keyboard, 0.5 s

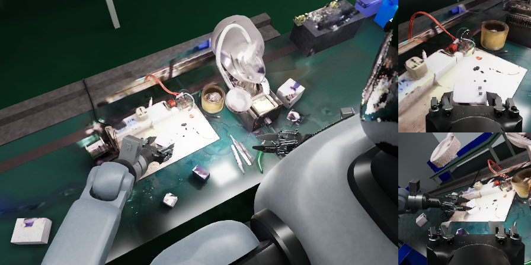R 164 724 379, -94 30 17, 32 58 75, 67. L -111 824 434, 31 65 70, 92 0 -40, 61. Camera 861, 0 87 49, 100 0 0

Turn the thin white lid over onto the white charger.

L> d1 x1
